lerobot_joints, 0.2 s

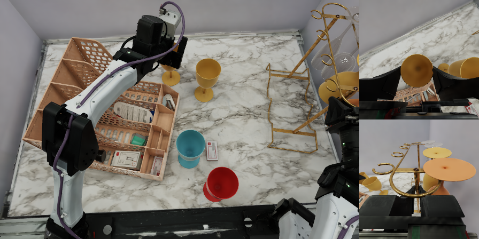R joints -43 40 24 22 -35 6, 277 -425 274, 99 -14 8, -14 -99 -5, 10. L joints -29 130 114 -16 0 0, 555 5 160, 75 -41 -53, -48 -88 -1, 87. Camera 17 -9 797, 40 -1 -92, -5 -100 -1
{"right_j1.pos": -43.0, "right_j2.pos": 40.0, "right_j3.pos": 24.1, "right_j4.pos": 22.1, "right_j5.pos": -34.7, "right_j6.pos": 6.2, "right_grip.pos": 12, "left_j1.pos": -28.7, "left_j2.pos": 129.6, "left_j3.pos": 113.6, "left_j4.pos": -15.5, "left_j5.pos": 0.2, "left_j6.pos": -0.2, "left_grip.pos": 99}

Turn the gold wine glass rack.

{"right_j1.pos": -33.3, "right_j2.pos": 36.8, "right_j3.pos": 23.8, "right_j4.pos": 17.7, "right_j5.pos": -21.6, "right_j6.pos": 5.1, "right_grip.pos": 0, "left_j1.pos": -28.7, "left_j2.pos": 124.2, "left_j3.pos": 116.8, "left_j4.pos": -22.2, "left_j5.pos": 0.2, "left_j6.pos": -2.0, "left_grip.pos": 100}
